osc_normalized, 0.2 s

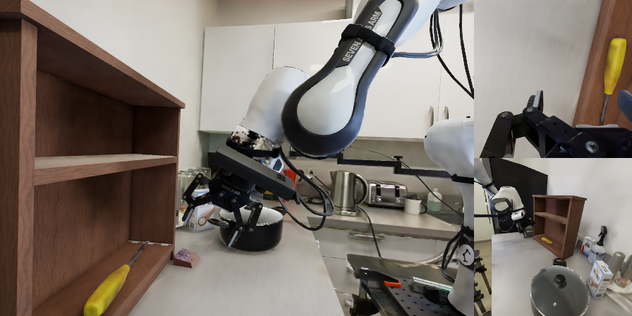R 558 115 185, 39 5 -92, 88 26 39, 87. Camera 424 530 354, 19 -98 -4, -98 -20 5

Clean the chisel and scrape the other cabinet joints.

[-0.001, -0.005, 0.003, -0.004, -0.002, -0.008, -1.00]
